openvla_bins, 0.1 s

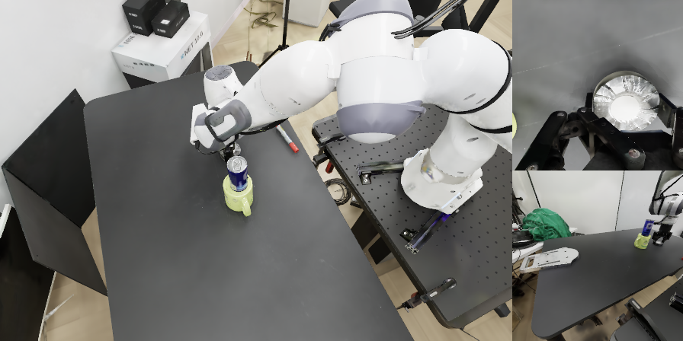R -87 -63 1081, 0 53 85, -4 -85 53, 72. Camera 894, 0 -53 -85

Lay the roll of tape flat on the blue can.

128 128 128 128 128 128 94
